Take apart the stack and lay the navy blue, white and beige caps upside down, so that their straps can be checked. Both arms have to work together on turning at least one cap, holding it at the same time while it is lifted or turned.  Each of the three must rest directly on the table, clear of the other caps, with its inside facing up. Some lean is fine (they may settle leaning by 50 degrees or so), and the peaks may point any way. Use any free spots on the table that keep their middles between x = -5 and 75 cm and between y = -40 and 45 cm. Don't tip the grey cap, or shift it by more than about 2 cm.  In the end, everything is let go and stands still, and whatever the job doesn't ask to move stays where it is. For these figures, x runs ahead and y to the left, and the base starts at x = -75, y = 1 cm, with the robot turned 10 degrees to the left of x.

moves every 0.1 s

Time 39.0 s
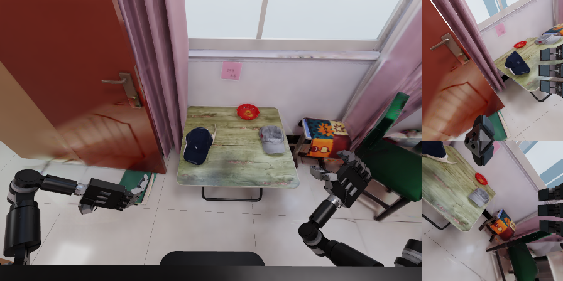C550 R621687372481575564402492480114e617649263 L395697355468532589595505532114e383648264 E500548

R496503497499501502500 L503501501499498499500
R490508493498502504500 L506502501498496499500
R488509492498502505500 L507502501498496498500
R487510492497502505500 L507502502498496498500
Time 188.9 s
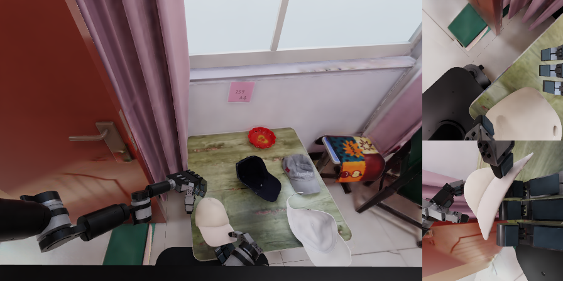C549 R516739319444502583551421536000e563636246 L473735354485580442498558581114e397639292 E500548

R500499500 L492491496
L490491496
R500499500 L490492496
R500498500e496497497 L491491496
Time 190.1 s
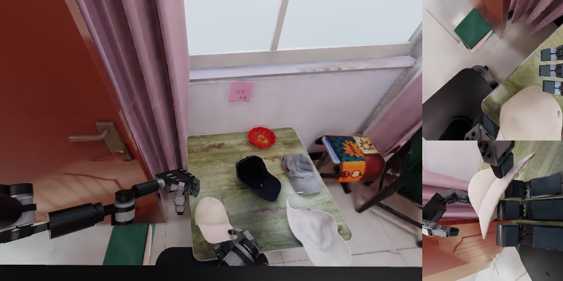C549 R515735320444501583551421535000e562634244 L465723346486580442498559581114e373635295 E500548

R500496501 L497494495e488492508
R499481505 L492486488
R498465510 L491474475
R498456512 L489471471
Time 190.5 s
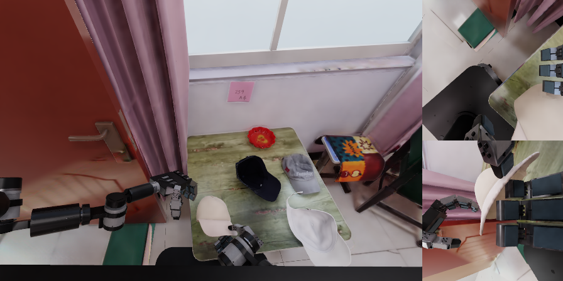C549 R515724323443501582550421536000e560632241 L462714339485580442498558581114e364631297 E500548

R498452513 L488471472
R498466509e500500498 L493484484
R500482505e505505502 L498497497
R501488504 Le499495507
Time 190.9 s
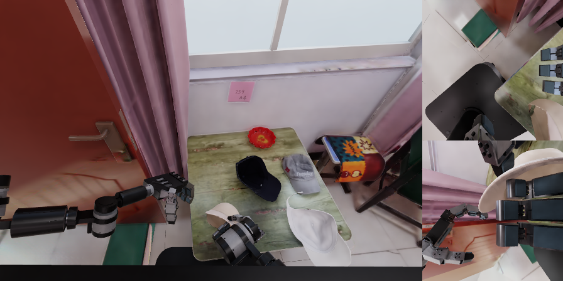C549 R514712326444501583551422536000e559631240 L460708333485580442498558581114e358627297 E500548

R500487504 Le499494508
R499487503
R499487503
R499486504e503504504
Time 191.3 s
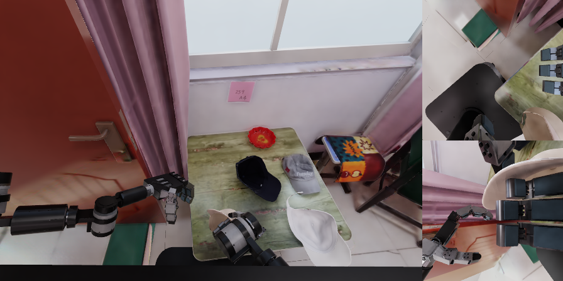C549 R514706328444501583551422536000e558631240 L460709333485580442498558581114e358626299 E500548

R500489503e505506505
R500490503
R500487504
R499486504 Le500496506
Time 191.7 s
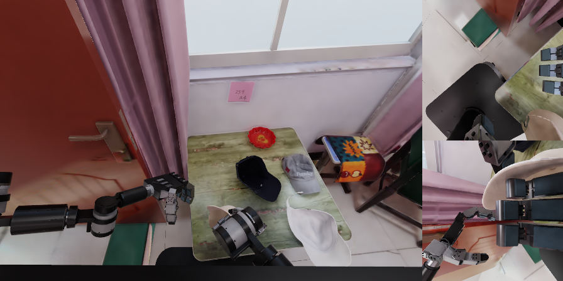C549 R514701329444501583551422536000e558631241 L460709332485580442498558581114e358626299 E500548

R499487504 Le500495507
R500487504
R500486504e502503505
R499486503e502504506
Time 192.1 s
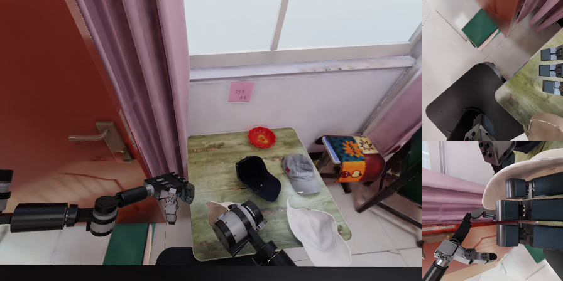C549 R513695331444501583551422536000e557631243 L460709333485580442498558581114e358625300 E500548

R499489503
R500489503
R500488503
R500487503
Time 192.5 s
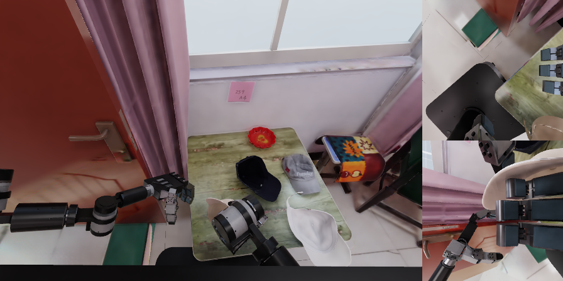C549 R513690332444501583551422536000e557631244 L460709333485580442498558581114e358625301 E500548

R500486503
R499486503 Le500496505
R499486503e501502507 Le500496506
R500487503e501502507
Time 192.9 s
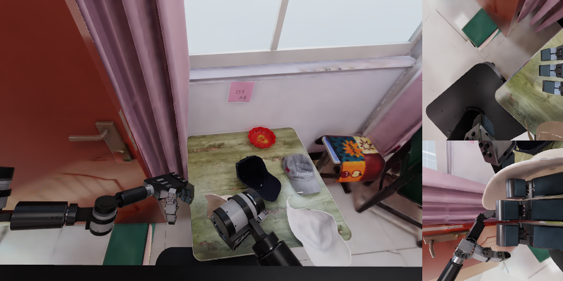C549 R513684333444501583551422536000e556630246 L460709333485580442498558581114e358624302 E500548

R500489503
R500491503
R500491502
R500491501
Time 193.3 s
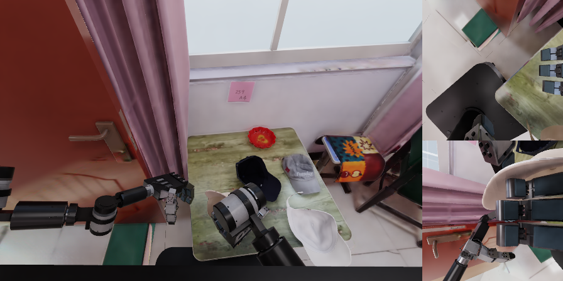C549 R513680335444501583551422536000e555630248 L460709333485580442498558581114e358624302 E500548

R500491501
R500492502
R500494502
R500494501
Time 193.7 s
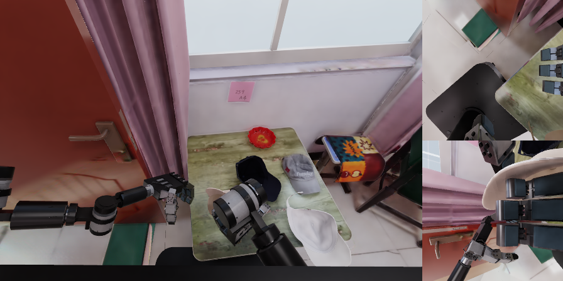C549 R513677336444501583550421536000e554630249 L460709333485580442498558581114e358624302 E500548

R499494501
R499495501
R500496501 Le500497505
R500496500 Le500496505
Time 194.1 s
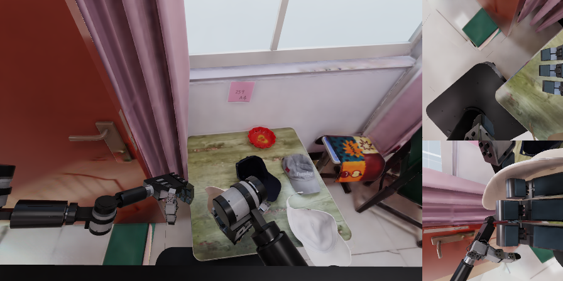C549 R513675336444501583550421536000e554630250 L460709332485580442498559581114e358623303 E500548

R500496500
R500497500
R500497501
R500497501
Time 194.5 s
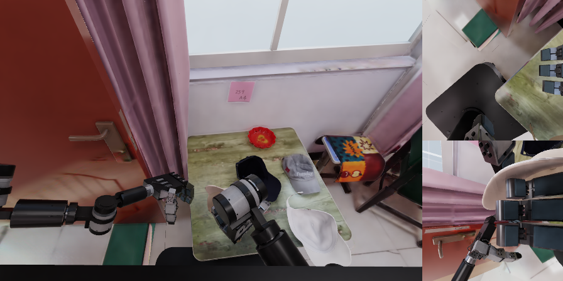C549 R513673337444502583550421536000e554630251 L460709333485580442498558581114e358623303 E500548

R500497500
R500498500
R500498500
R500497500
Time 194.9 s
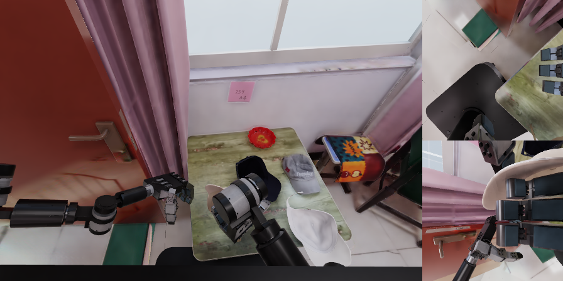C549 R513672337444501583550421536000e554630251 L460709333485580442498558581114e358623303 E500548

R500497500
R500498500
R500498500
R500498500
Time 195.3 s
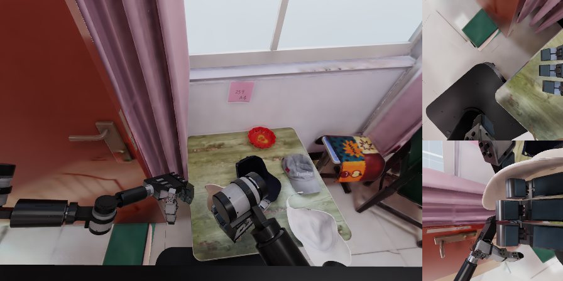C549 R513671337444501583550421536000e553630252 L460709333485580442498558581114e358623303 E500548

R500497501
R500498500
hold
Le500497504
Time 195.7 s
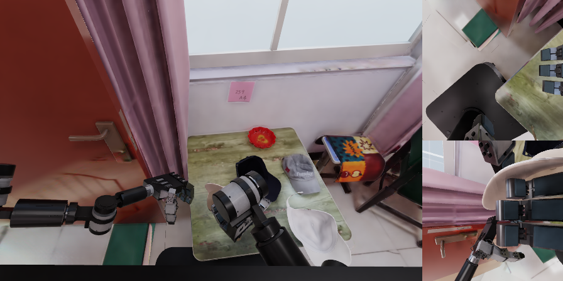C549 R513671337444501583550421536000e553630252 L460709333485580442498558581114e358623304 E500548

Le500497504
hold
hold
hold
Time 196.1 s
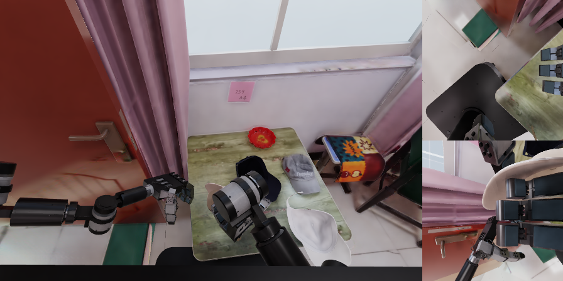C549 R513671337444501583550421536000e553630252 L460709333485580442498558581114e358622304 E500548

hold
R501499500500505502500 L503496503500499497494
R501498499500510505500 L506493507499497494494
R500498498500511505500 L507493508499497494500
R500499498501511505500 L507493507500498494495
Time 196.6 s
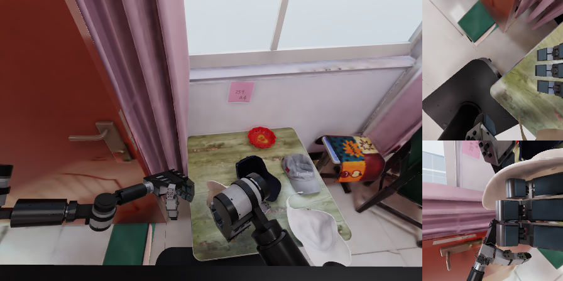C549 R514670337457498590560425527000e554630251 L463705336494581441500559581106e358623302 E500548

R500498499501510505500 L507492507500497493500
R501498499500510505500 L506493507499497494500
R500498499500511505500 L506493507499498494495
R500498499501511505500 L507492508499497494495
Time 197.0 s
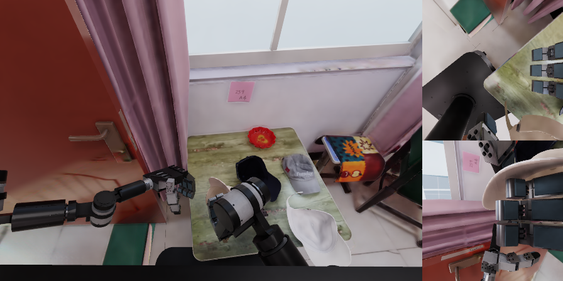C549 R514669337473494596569429515000e554630249 L466702339505580440502560580097e357626299 E500548

R500498498501510505500 L506493507500497494500
R500498498500511505500 L507492507500497493495
R500498499500511505500 L507493506499498494495
R500498499501510505500 L506494506499498495500
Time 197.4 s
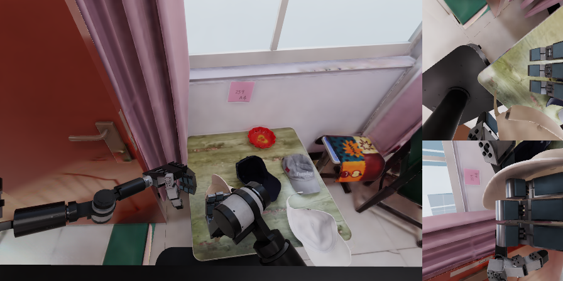C549 R514668336488493599575434504000e555631248 L468699342514578439504561579092e357628295 E500548

R501498499501511505500 L507493507500497494496
R501498499501511505500 L507493507499497493500e507515480
R500497499501510505500 L506494506499498494500
R500498498500511505500 L507493506499498494495
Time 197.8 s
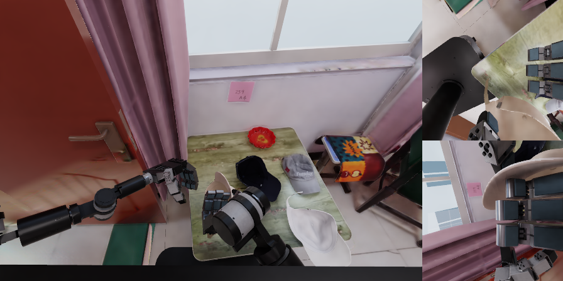C549 R515666335508491599580441488000e556631246 L472694346526575439507561579084e361635286 E500548

R500498499500511505500 L508493506499497494495
R500498499501510505500 L507494505499497494500
R500497499501511505500 L508493505499497494495e529520467
R500498499500511504500 L508493505499497493495
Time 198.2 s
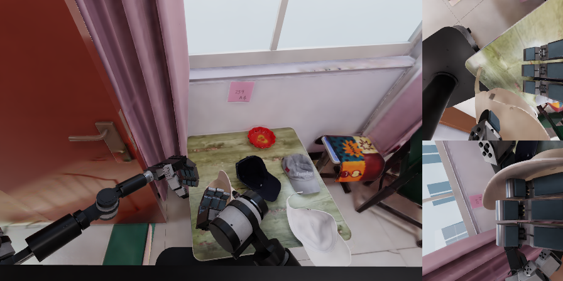C549 R515666334526492596581447474000e556631245 L474691349535572440509561579075e371643274 E500548

R500498499501510504500 L508493506499498494500
R501497500501510505500 L510490505497497492496e518505491
R501498499501511505500 L508491507499497493500
R500498499501511505500 L508490507499497492500
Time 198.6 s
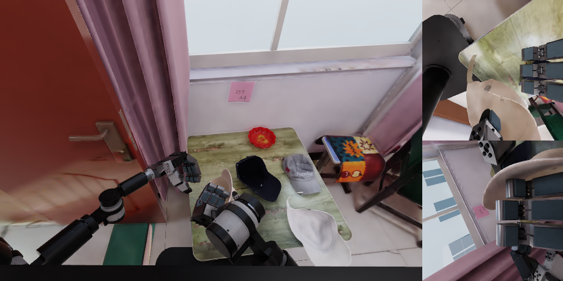C549 R515665334543494590579454459000e556631246 L478687352544568441512561578070e381646268 E500548

R500497500501510505500 L509491506499497492495
R501497500500511505500 L509491507498497493495
R501498499500511505500 L509491507498497493500e515501498
R500497500501510504500 L509492508499497493496
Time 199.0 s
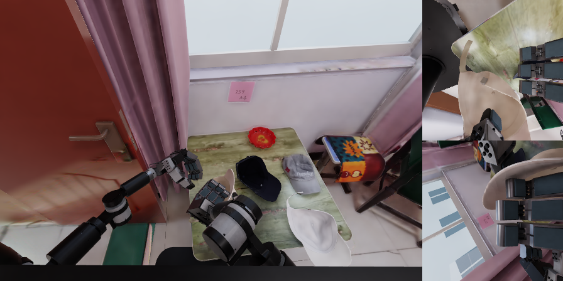C549 R516664333558498582574460446000e556631246 L481684355553561442514561578061e390647265 E500548

R500497500501510504500 L510492509499497493500
R501497500501510505500 L509493509499497494500
R500498500501506503500 L506495505499498496500
R500499500501505502500 L506497506500499497496
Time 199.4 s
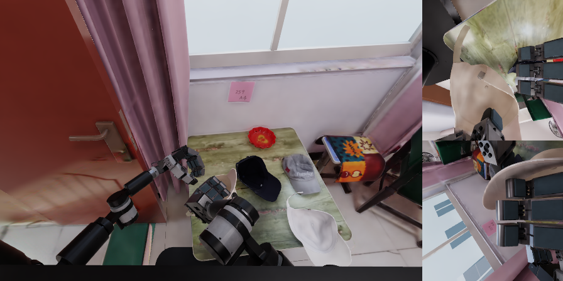C549 R516663333567500574570464438000e556631247 L483682358559557443516561578059e396647264 E500548

R501499499500508503500 L508498510500499496500
R500498500500509504500 L509497511499499495500
R500498500501508504500 L509497510499498496500
R501498500501507503500 L508499510500499497500
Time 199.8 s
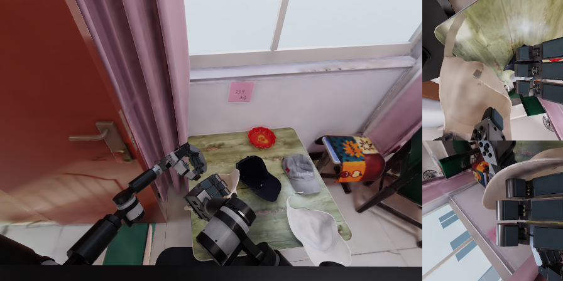C549 R516662332576504565563468429000e555631248 L486682362564554444517561578054e403647267 E500548

R501498500501506502500 L507501509
R500498500501505502500 L506502509500499499500
R500499500500505502500 L506501508500499498500
R501499500500505502500 L506501507
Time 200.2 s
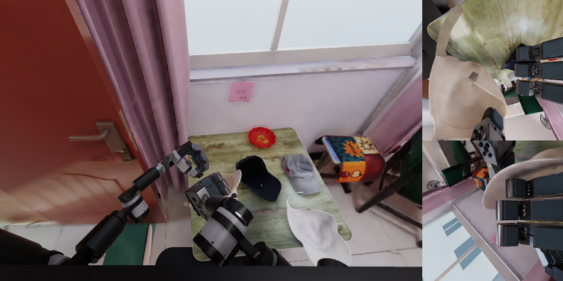C549 R517662332582507557557471423000e555631250 L489683366565552445518560578054e409645271 E500548

R501499500500505502500 L505501507
R500499500 L503500504
R500499501501502501500 L503500503
R500500500501503502500 L504501504
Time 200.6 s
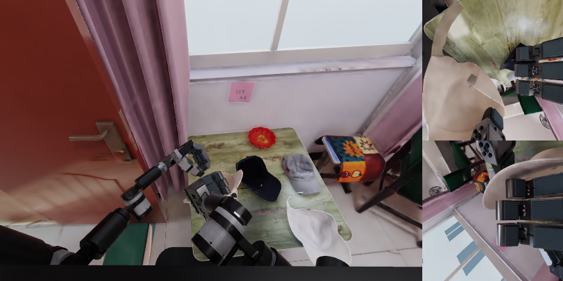C549 R517661332584509553553473420000e555631251 L490684368565552445518560578054e411644273 E500548

L504501505
R500499500500502501500 L503501504
R501499500500503501500 L503501503
L503501503
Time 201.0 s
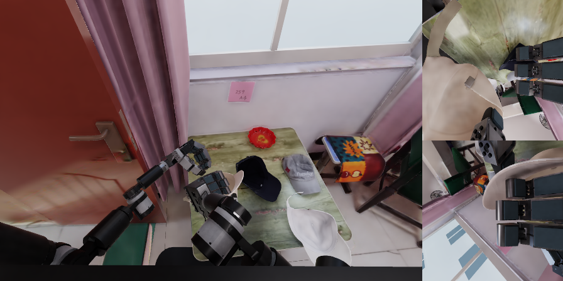C549 R517661332586510550551473418000e555631251 L491685370565552445518560578054e412644275 E500548

R500500500500502501500 L502501503
L502500503
R500500500500501500500 L503500503
R500500500500502500500 L502500502
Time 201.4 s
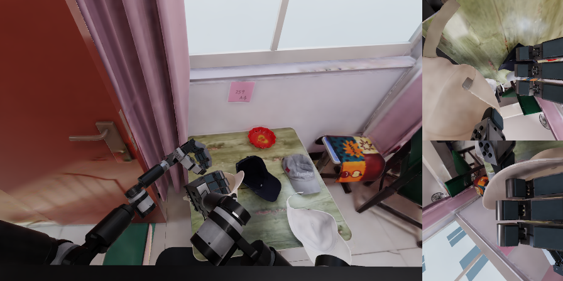C549 R517661332587511548549474417000e555631251 L492685371566552445518560578054e413643277 E500548

L502500502
R500499500500501501500 L502501502
L502500502
R500500500500502501500 L502500502
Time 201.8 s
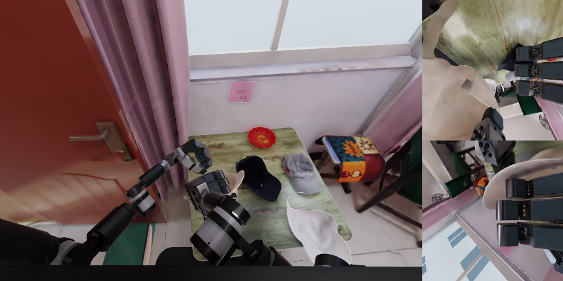C549 R517661332587511547548474416000e555631252 L492686372566552445518560578054e414643278 E500548

L502500502500500499500
R501500500500502501500 L502500501
Re502502505 L502500502
R500499500500502501500e502503506 L502500502
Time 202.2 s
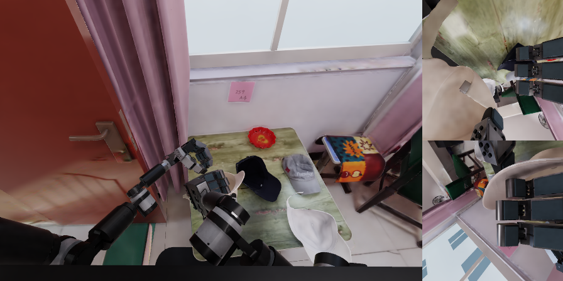C549 R517661332588512546547475415000e555631252 L493686372566551445518560578054e415642279 E500548

L502500502
L502500501
hold
hold
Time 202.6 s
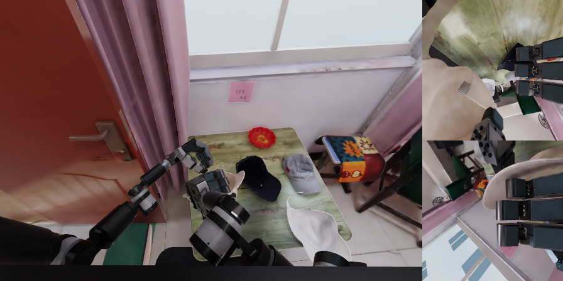C549 R516660332589513545546475415000e555631253 L493686373566551445518560578054e416642280 E500548

hold
hold
hold
hold
L504501496500501501500
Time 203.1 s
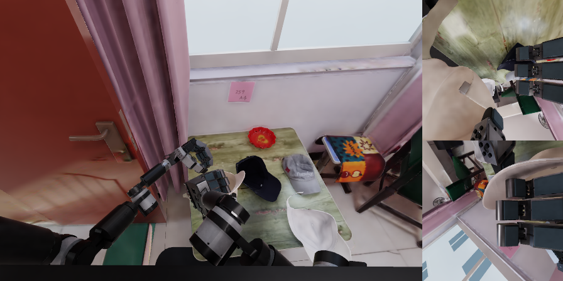C549 R517660332589513544546475415000e555632253 L493686373566551445518560578054e416642280 E500548

L508503492500502502500
L510504491501502502500
L510503491501502501500
L510503490501502501500
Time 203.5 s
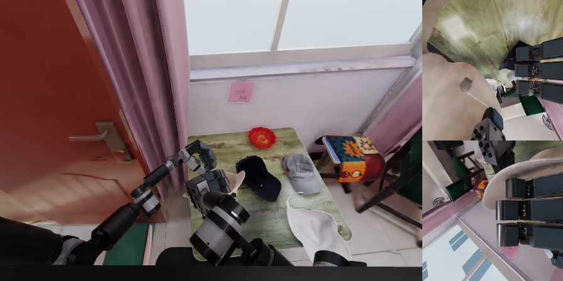C549 R517660332589513544546475415000e555632253 L497687370563554444519559578054e417641279 E500548

L509506491
L509507492
L509507492
L508507492
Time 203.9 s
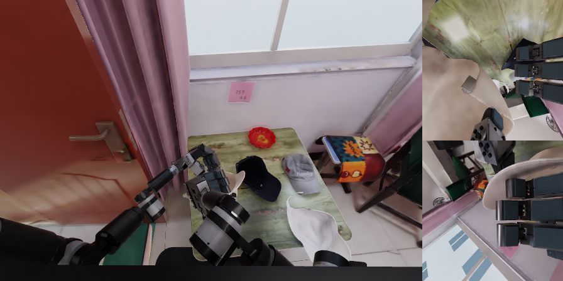C549 R517660332589513544546475415000e555632253 L501689366562555444519559579054e420641277 E500548

L508506493
L507505494
L506504495
L505504495
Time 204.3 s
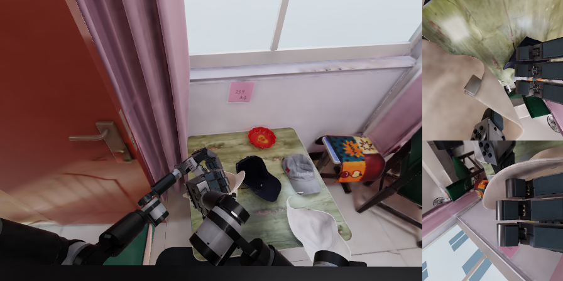C549 R517660332589513544546475415000e555632253 L504692363562554444520559578054e423640277 E500548

L505504495
L505504496
L504504497
L504503497
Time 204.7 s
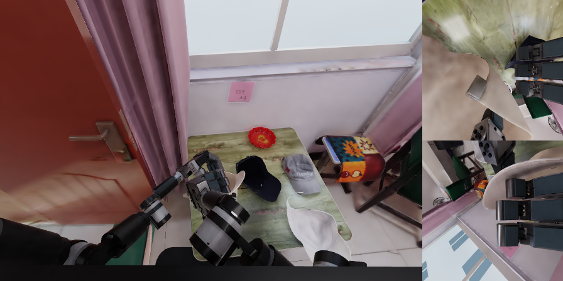C549 R517660332589513544546475415000e555632253 L506694361562554443520559578054e425639277 E500548

L503502497
L502502498
L502501500500500500482
L503500502500500500482
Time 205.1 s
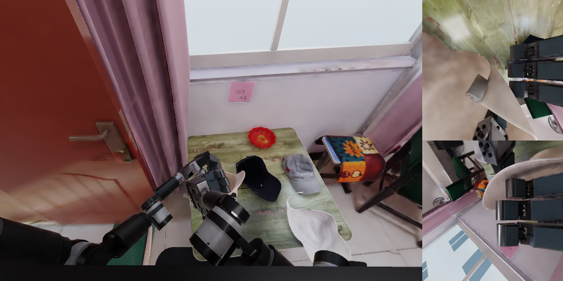C549 R517660332589513544546475415000e555632253 L507695360562554443520559578033e426639277 E500548

L503500503
L502500503
L502500502
L502499502500500500487
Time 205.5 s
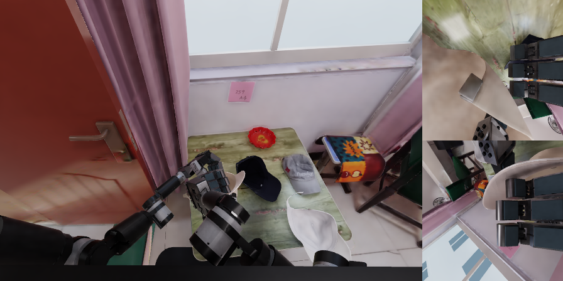C549 R517660332589513544546475415000e555632253 L508695362562554443520559578034e426638278 E500548

L502500502500500500487
hold
L502499501
L502500502
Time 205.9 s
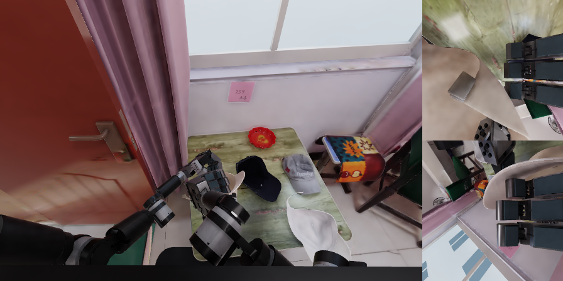C549 R517660332589513544546475415000e555632253 L509695362562554443520559578020e427637279 E500548

L501500502
L501499502500500500492
L502500501500500500492
L502500501
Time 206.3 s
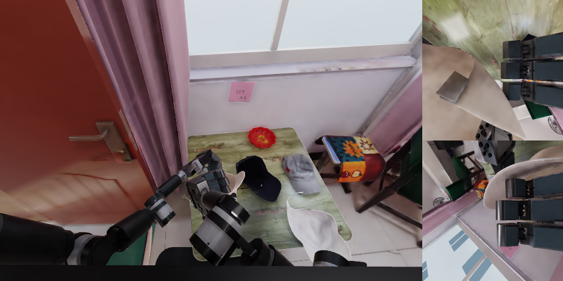C549 R517660332589513544546475415000e555632253 L509695363562554443519559578012e428637281 E500548

L502500502
L501500502
L501500501
L501500500500500500490
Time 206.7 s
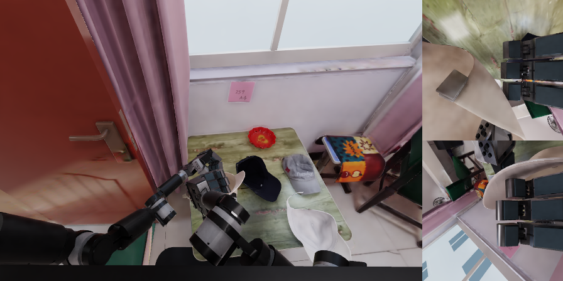C549 R517660332589513544546475415000e555632253 L510694363562554443520559578006e428636282 E500548

L500500500500500500490
hold
hold
hold
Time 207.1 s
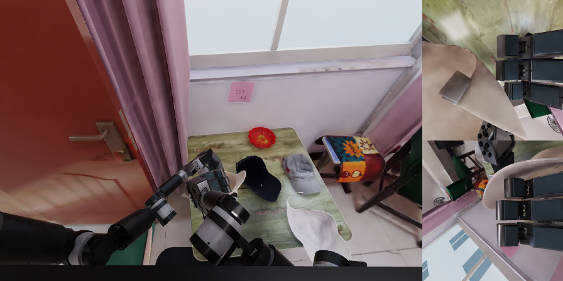C549 R517660332589512544546475415000e556632253 L510694363562554443520559578000e428636281 E500548

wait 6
R500506500503501504500 L495501504503500505500
R500511500506500508500 L490502507505500509500
R501512500506499509500 L489503505505500509500
R501513499506499510500 L489502505506499509500
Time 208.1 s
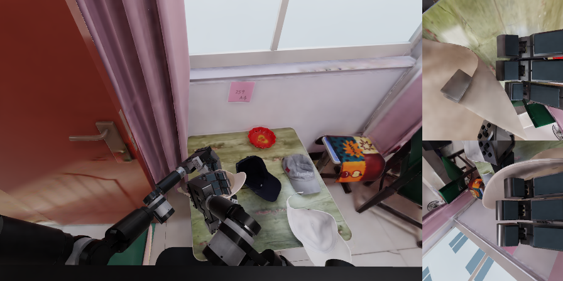C549 R517664332587519546548488413000e563637249 L506694366556565448513555582000e427638278 E500548

R501514500507499510500 L488501506507499510500
R501512500506500507500 L491501505505500508500
R501512500506500508500 L491501504505500509500
R501513500506499510500 L490500504507499510500
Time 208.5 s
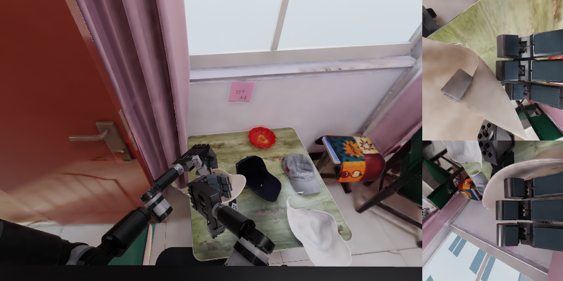C549 R516669332583527548549503413000e574642244 L502694369546577455505548588000e426639274 E500548

R501512500505499508500 L492500504506499508500
R501510500505499507500 L494499503504500507500
R501510500505499507500 L494498503504500508500
R501510500505500506500 L494499503505499507500
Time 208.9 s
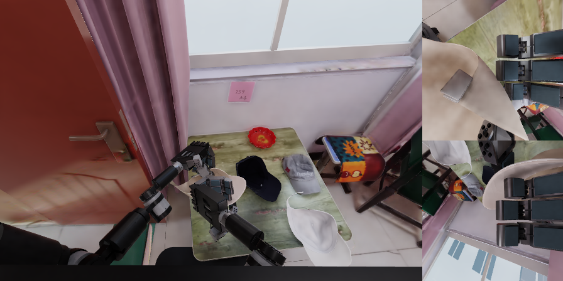C549 R517674332579533551549515414000e584644240 L499694370537585462499541591000e425640271 E500548

R501508500505500505500 L495500502504499506500
R501506500504499505500 L497499501503500505500e496502496
R500506500503499505500 L497498502503500505500e496502497
R500506501503500504500 L496498502503499505500
